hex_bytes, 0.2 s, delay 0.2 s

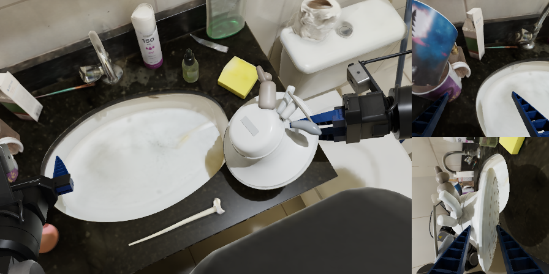R 168 619 257, -95 32 -1, 32 95 -2, 41. L -320 644 190, -26 58 77, 95 3 30, 101. Camera 739, 0 93 37, 100 0 0

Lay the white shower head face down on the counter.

7FE8787EA8BF804814FFF800800800800800800000
